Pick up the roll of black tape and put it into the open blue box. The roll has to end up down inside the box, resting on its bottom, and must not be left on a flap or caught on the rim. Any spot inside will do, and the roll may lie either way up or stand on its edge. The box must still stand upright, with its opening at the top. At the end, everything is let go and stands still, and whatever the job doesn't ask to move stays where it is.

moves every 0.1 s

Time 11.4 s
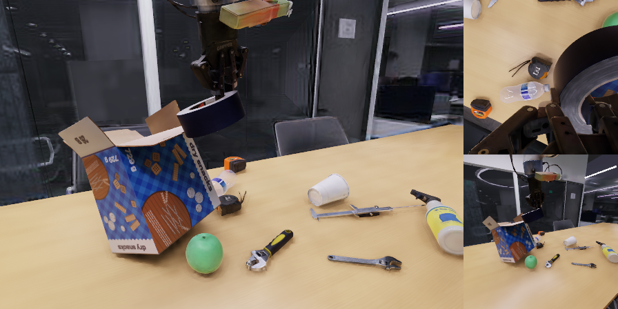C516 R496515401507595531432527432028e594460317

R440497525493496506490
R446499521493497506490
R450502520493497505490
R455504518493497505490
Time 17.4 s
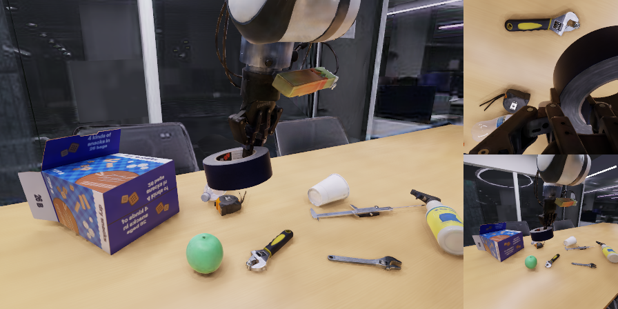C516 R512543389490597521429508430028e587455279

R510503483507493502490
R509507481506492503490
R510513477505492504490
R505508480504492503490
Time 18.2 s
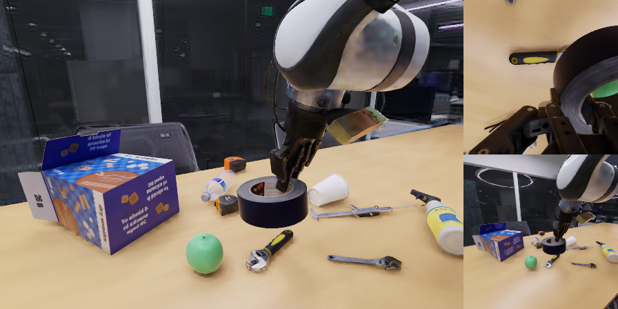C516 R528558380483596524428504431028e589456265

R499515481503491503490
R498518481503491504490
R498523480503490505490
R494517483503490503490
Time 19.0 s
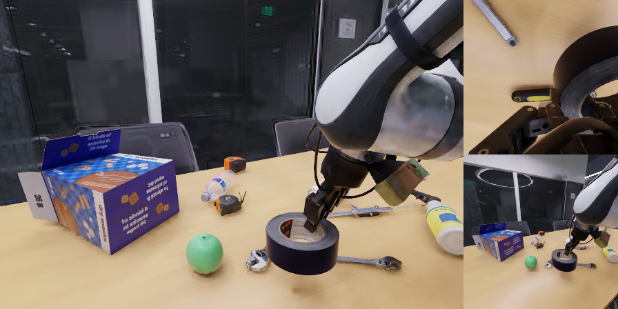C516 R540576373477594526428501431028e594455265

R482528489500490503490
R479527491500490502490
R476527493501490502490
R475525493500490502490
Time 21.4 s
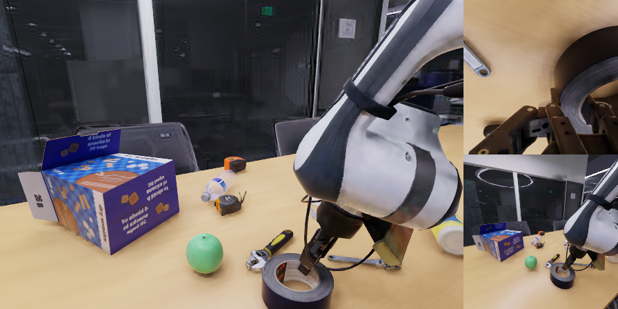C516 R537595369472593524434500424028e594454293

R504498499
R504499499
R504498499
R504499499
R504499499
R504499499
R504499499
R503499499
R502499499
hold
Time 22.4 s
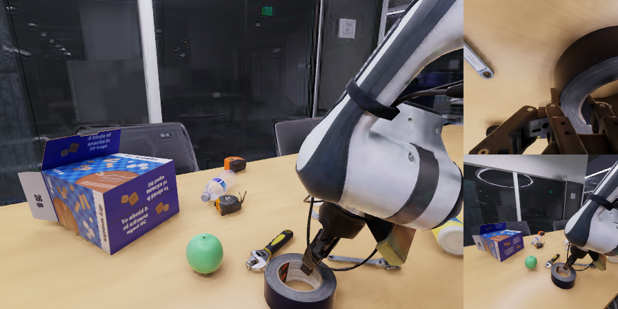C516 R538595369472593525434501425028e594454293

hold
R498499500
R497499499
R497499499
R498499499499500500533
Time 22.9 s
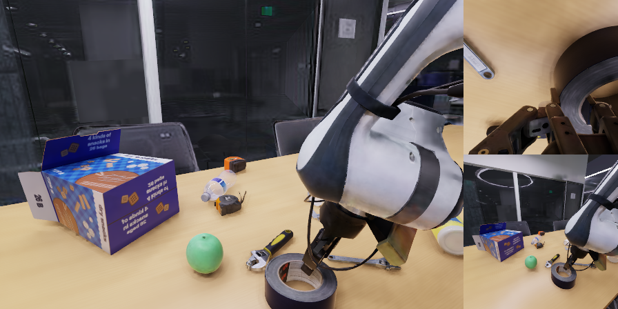C516 R538595369472593524434500425028e594453292

R498499500500500500533
R498500500500501500533
R499501500499501500523
R499504499499501500514
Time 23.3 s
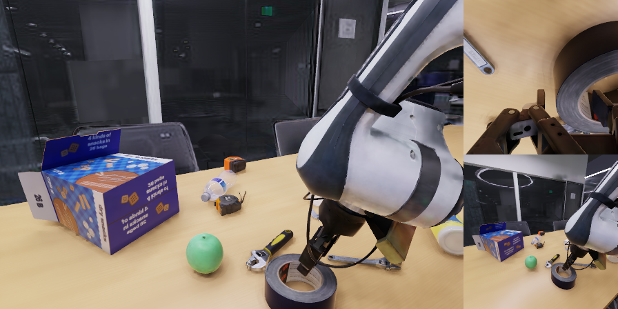C516 R537594369472593525434501425058e594453291

R500504499499501500505
R500504499
R500504499
R500504499
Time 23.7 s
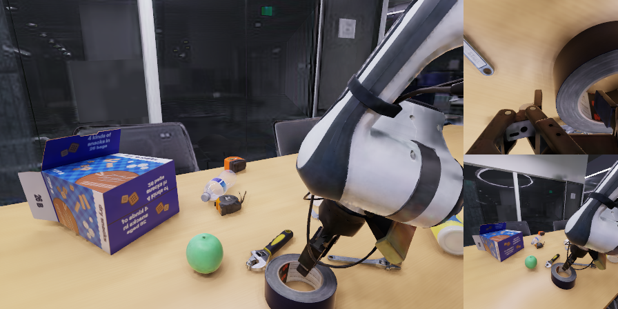C516 R537594369472593525434500425060e594453291

R500504499
R500503500
hold
hold
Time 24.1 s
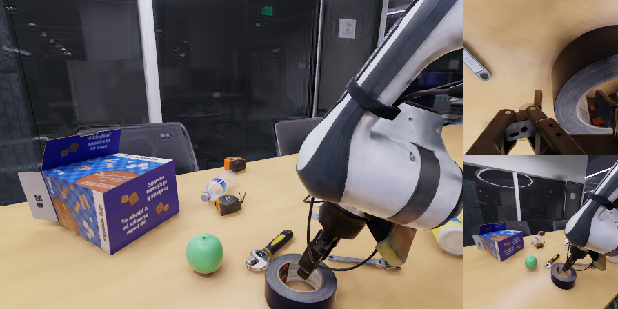C516 R537595369472593524434499425060e594453292

R499484503
R499470503
R494448505501498500500
R491430505501497501500
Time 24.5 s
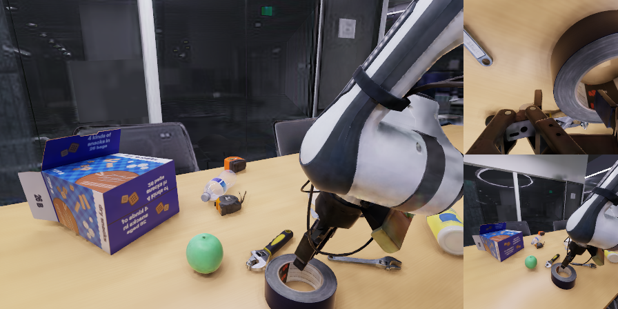C516 R535589370471593523435499424060e595453286

R483421509502496500500
R477419511503496500500
R467429516502496500500
R459439521501496500500
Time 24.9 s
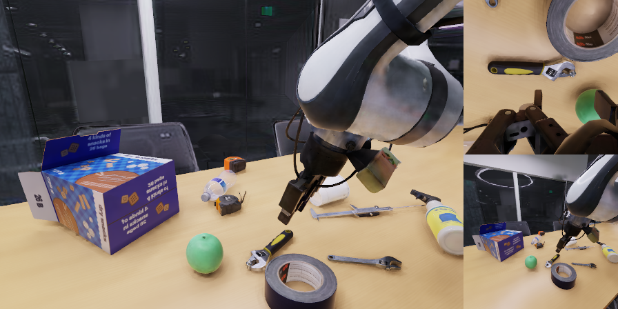C516 R526567375469592525438500421060e595454269

R457456523500497500500
R457468524499497500500
R458477523498497500500
R467486517497498501500
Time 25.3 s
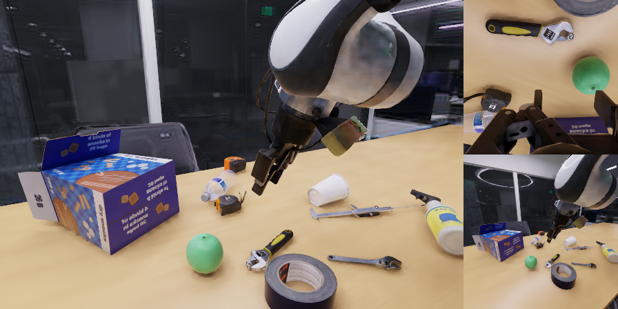C516 R515556382469591526441503420060e593454272

R465488518497498501500
R462489520497498501500
R457487522498497501500
R464489517497498502500
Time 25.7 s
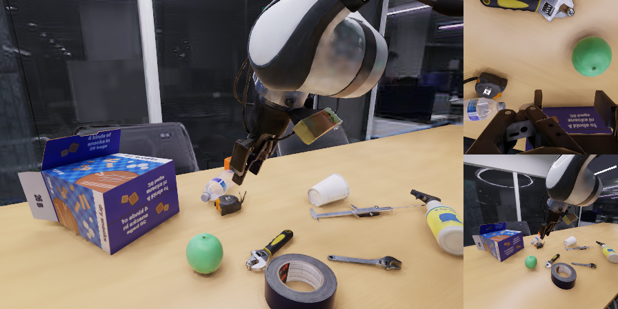C516 R505553387469591526442503419060e592453282

R462490519497498502500
R461491521497498502500
R456491523498498502500
R462492518497498502500
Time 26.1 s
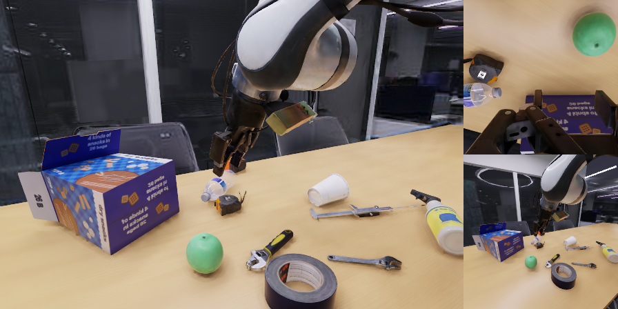C516 R495551393469591526443504418060e593454296

R461494519496498503500
R459495521496498503500
R454495522497498502500
R461497516496498502500e495519547
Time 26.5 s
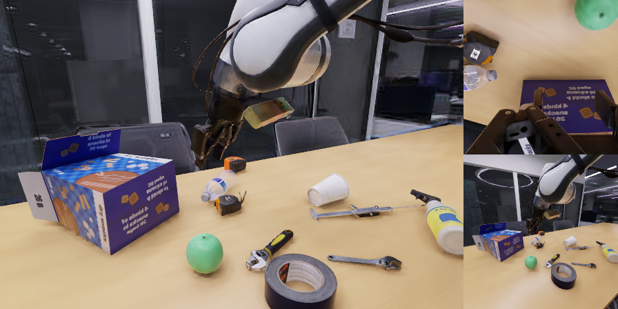C516 R485549399466591525445503417060e595458311

R460500517496498501500e488521544
R459501519497498500500
R455501522498498499500
R463502517
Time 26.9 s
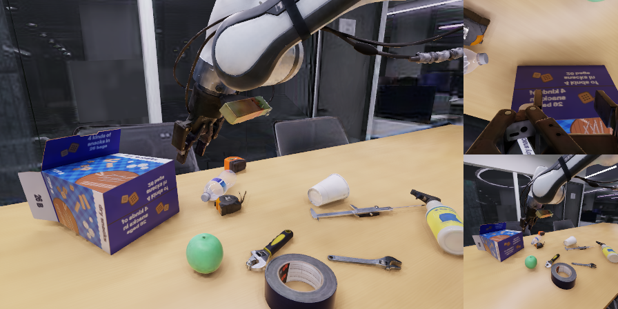C516 R474548405464590524446501416060e592464322

R462504519498498499500
R460506521
R456506524499498499500
R462507518
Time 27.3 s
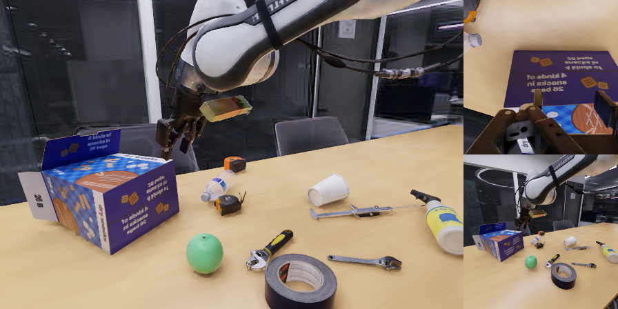C516 R464548411463590523447501415060e587471331

R461509519
R461510520498498499500
R460510520
R462510518
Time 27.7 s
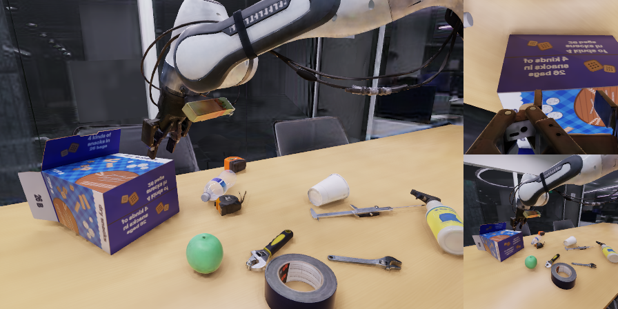C516 R455549416462590522448499415060e580479337

R471510512
R475510510
R479509508500498498500
R481508507501498497500
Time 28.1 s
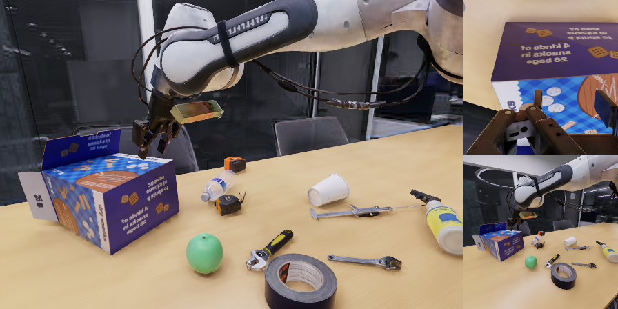C516 R449550420462590522448498415060e574486340

R482509505501497497500
R483509504500497497500
R485509503500497497500
R486509503501497497500
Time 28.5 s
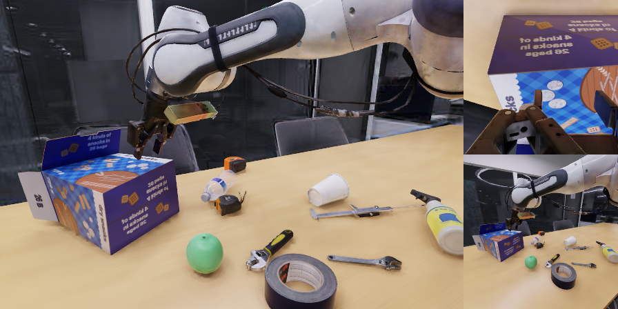C516 R445551422462590522447498415060e570490341

R486509502501497497500
R487508501501496497500
R490507499501496497500
R493507498501496497500
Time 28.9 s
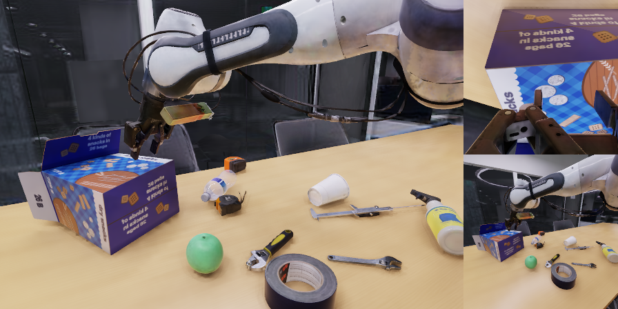C516 R443551424462590522447498415060e567493342

R495507497501496497500
R496507496501496496500
R496507495501496496500
R495505495501497497500
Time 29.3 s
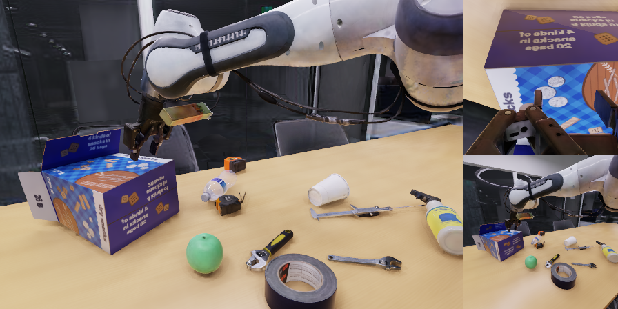C516 R442552423463590521449499414060e566494342

R496504496
R499502499
hold
R502500502
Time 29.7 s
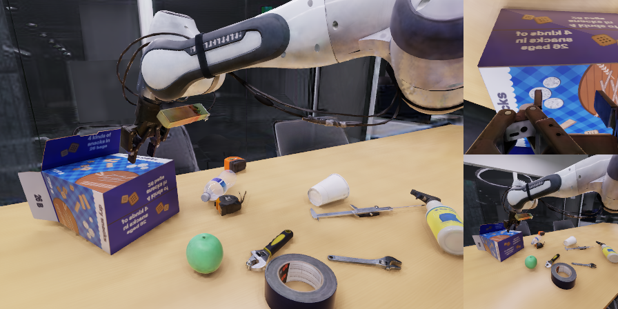C516 R442553423464591522450500414060e565495341

hold
hold
hold
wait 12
R501500498499500500460
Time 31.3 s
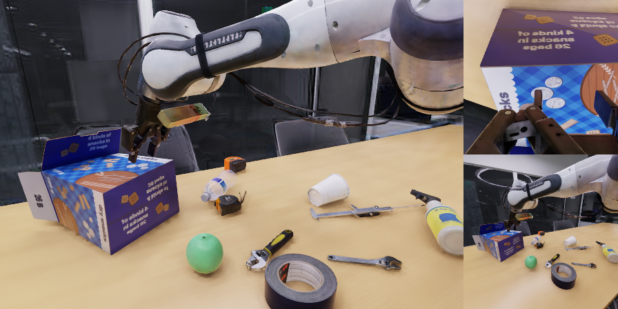C516 R442553423464591522450501414059e565495341

R501500498499500500460
R501500499499500500460
R500500499500500500460
R500500499500500500463
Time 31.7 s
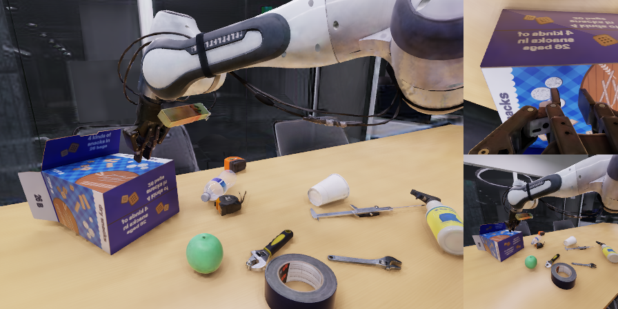C516 R442553423464591521450500414022e565495341

R500500499500500500473
R500500499500500500483
R500499500500500500493
hold
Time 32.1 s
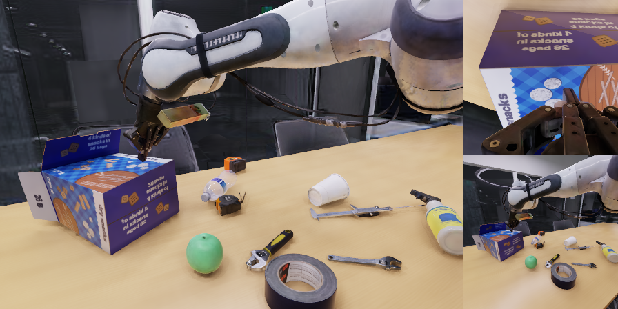C516 R442553423464591521450500414000e565495341

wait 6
R500502500
R500505501
R499507501
R499510501
R499513501
R498513502
R498512503
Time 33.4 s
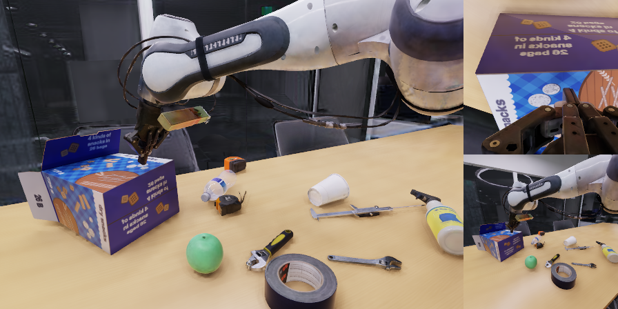C516 R442555422465591520450500413000e565496342

R498510504
R498509504
R498509504
R497509504
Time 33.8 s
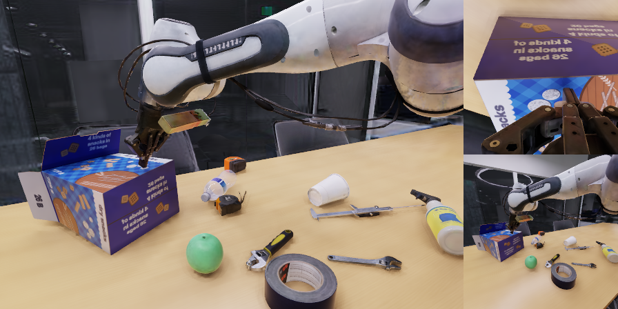C516 R442557422465592519450499413000e565496342

R497509505
R497509505502501502500
R496509505502501502500
R496509505502501502500
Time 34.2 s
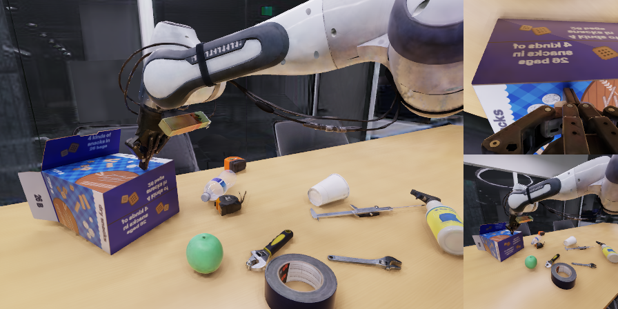C516 R442559422465592519450499413000e565496342

R496509505502501502500
R496509505503501502500
R496509505503501502500
R497509505503501502500
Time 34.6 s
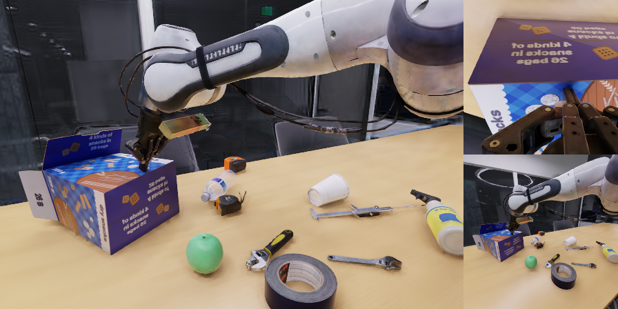C516 R442560422464592519450499413000e565497342

R500500500500500500500
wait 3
R500502500
R499504500
R499504500
R499504500
R499504500
R499504500
R499504500
R499504500
R499504500
R499504500
R499504500
R499504500
R499504500
R499504500
R500504500
R501504499501500501500
R504504497
R507504496502500503500
R510505493502500504500
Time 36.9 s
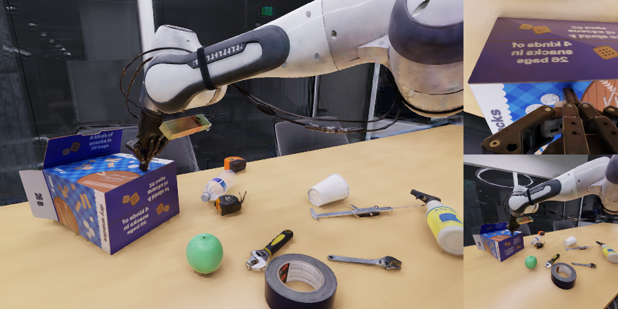C516 R442560422464591520450499413000e566496342

R513505491503500505500
R517505488503500505500
R521506485503501505500
R525507483503501504500
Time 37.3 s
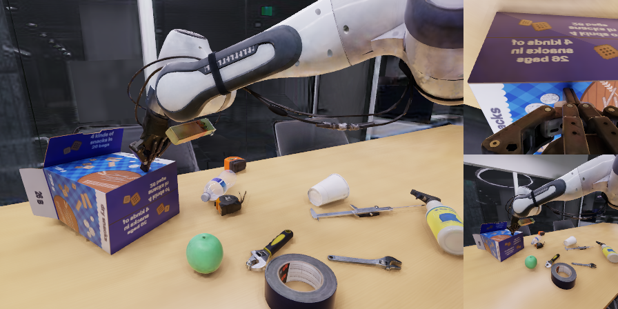C516 R443560421457588522452499412000e571491343

R527507482503502504500
R529509481503502503500
R529510481503502503500
R530511481503502503500
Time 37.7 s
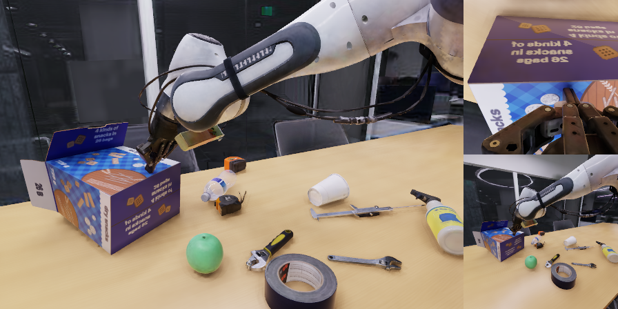C516 R447560419453585525451499413000e577486342

R529512481503501503500
R529513481503501503500
R529515481503501503500
R528516481503501503500
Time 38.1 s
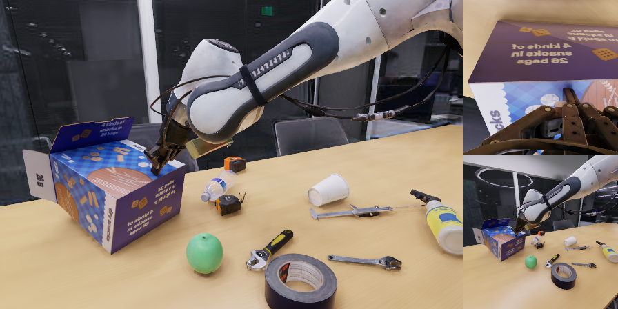C516 R452560416448581528451499413000e581481340

R527517481502501503500
R524516483
R522516484501501501500
R520516485501501501500
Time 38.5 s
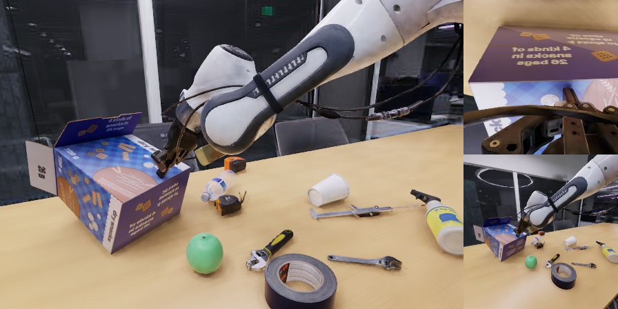C516 R455561414446579530451499413000e584478338

R519517486
R519517486502501501500
R518517486502501501500
R516517487
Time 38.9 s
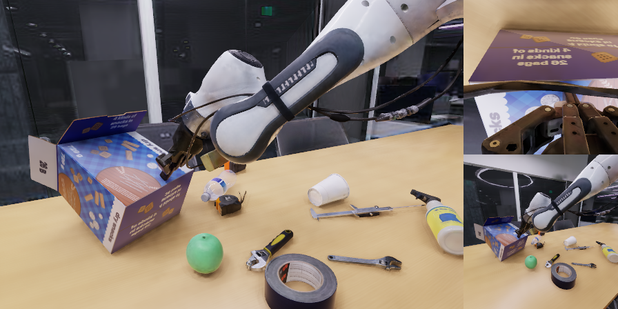C516 R458562413444576532451500413000e585476337

R514516489
R511515490
R509514491
R508513492
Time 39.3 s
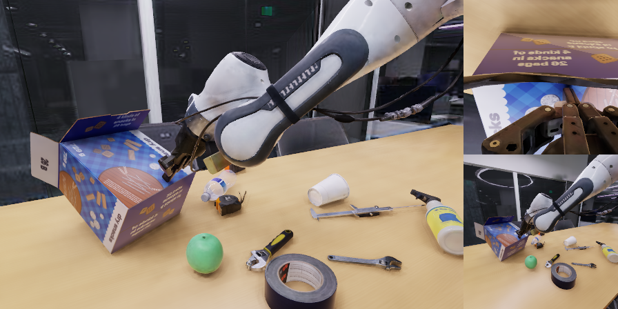C516 R459563412444576532451500413000e586475336

R508513492
R507513493
R507512493
R509514491500500501500
R511515490
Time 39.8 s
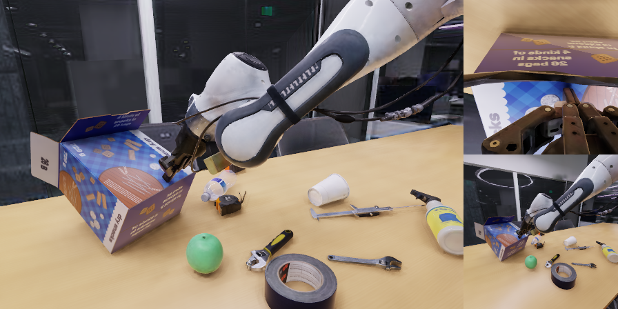C516 R459563412443576532451500413000e586475336

R514517488501500502500
R517519486501501503500
R520521485502501503500
R521523484502501503500
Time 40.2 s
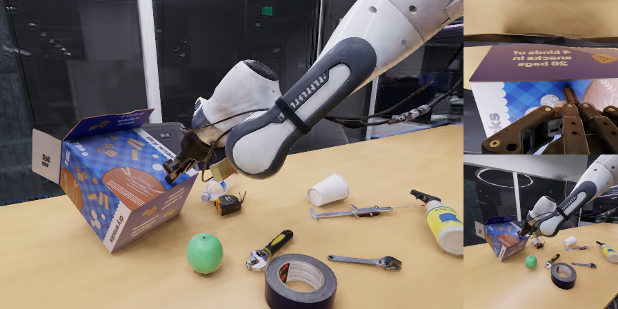C516 R461564411440572535451500413000e586474335

R521525483501500503500
R521526483501500503500
R520527484501500503500
R518524483501500504500
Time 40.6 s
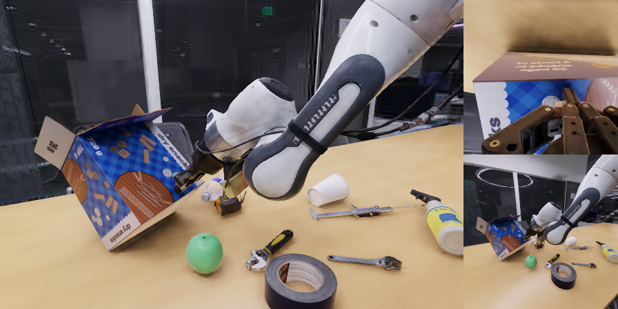C516 R467571409439570537450501413000e584473333

R513515483502500506500
R509506483503499507500
R507501485503500508500
R506499485503500508500
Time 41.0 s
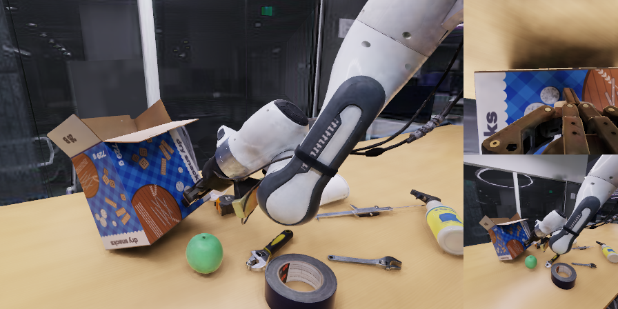C516 R471577406436567538450501414000e579474331

R505498486503499508500
R505498488504498507500
R504497490503498506500
R503497492504498505500
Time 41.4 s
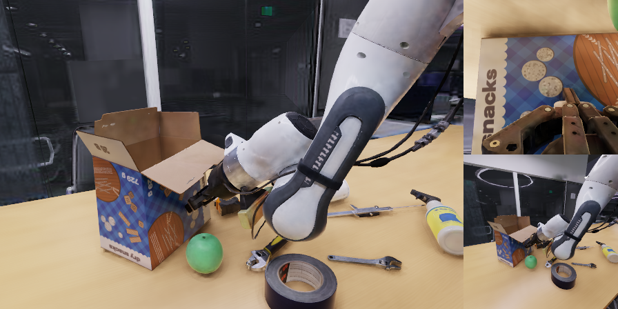C516 R473580404434564539449500414000e576475330

R502496492504498506500
R501496492504498505500
R501497491503498505500
R501497491503499505500e503501503
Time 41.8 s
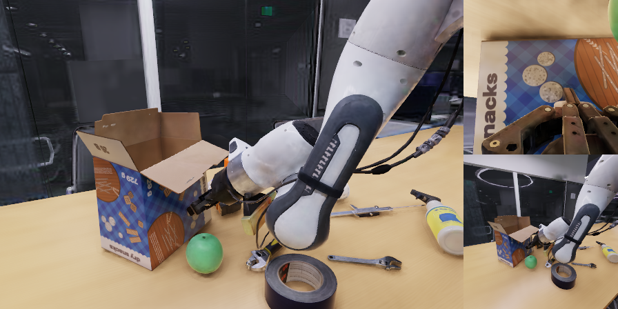C516 R474582404432562540449500414000e575476331

R500494492503499505500e504500503
R499493492503498504500
R499491493502498504500
R500489495502498503500
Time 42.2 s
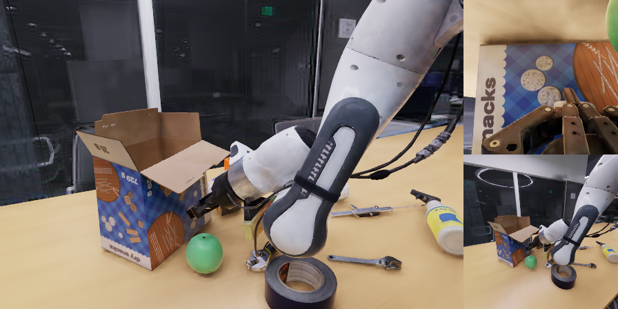C516 R474583403432561541449501414000e575476332

R500489495502498503500
R499489495502498503500
R500491495501499503500
R501493496
